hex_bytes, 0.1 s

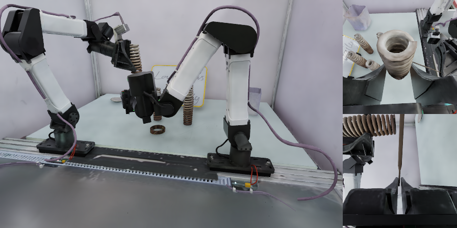R -165 204 727, -29 4 96, 1 100 -4, 4. L -143 123 863, 95 27 -16, -18 2 -98, 48. Camera 403, 0 36 93, 100 0 0

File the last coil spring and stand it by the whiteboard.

85B7CF8397D781581CFFF7CC7B07EF8537FD804F4F
